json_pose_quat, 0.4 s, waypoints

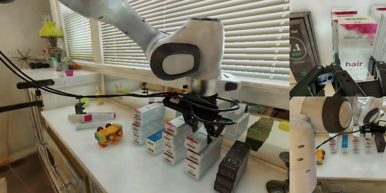R 652 -245 116, 23 6 -97, -2 100 5, 46. Camera 215 -469 388, 63 72 -28, 75 -66 -2
{"arm": {"position": [0.652, -0.245, 0.116], "rotation": [0.116, -0.005, 0.993, 0.028], "gripper": 0.046}}

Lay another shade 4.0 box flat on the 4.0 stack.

{"arm": {"position": [0.661, -0.253, 0.109], "rotation": [0.127, -0.010, 0.992, 0.026], "gripper": 0.061}}
